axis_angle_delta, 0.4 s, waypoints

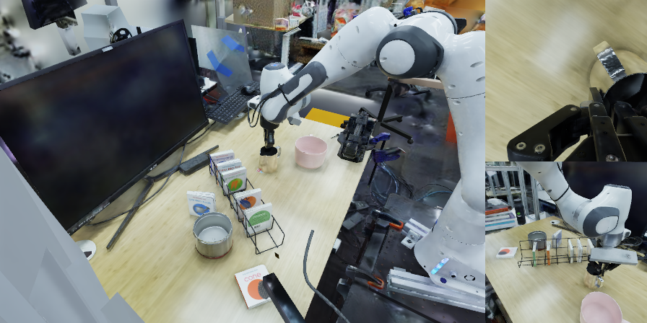R 641 -141 73, 4 -4 -100, -60 80 -6, 4. Camera 189 731 798, 42 -65 -63, -84 -55 0

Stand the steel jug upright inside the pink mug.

position: -0.7 -0.5 9.9; rotation: 0.75 0.57 -0.34 0.8; gripper: 0.0
